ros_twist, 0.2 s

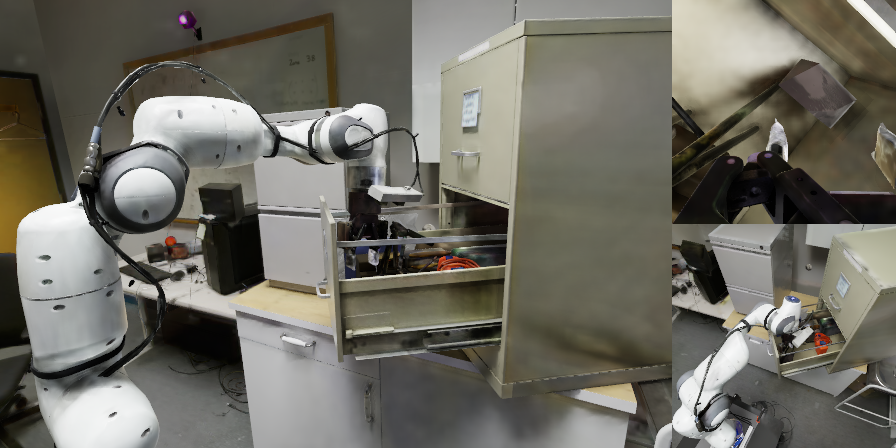R 499 -172 308, -17 0 -98, -95 25 17, 69. Camera -169 -558 590, 81 54 -23, 55 -83 -5

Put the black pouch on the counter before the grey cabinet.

twist: {linear: {x: -0.001, y: -0.001, z: 0.003}, angular: {x: 0.00, y: 0.01, z: 0.00}}
gripper: {position: 0.068}
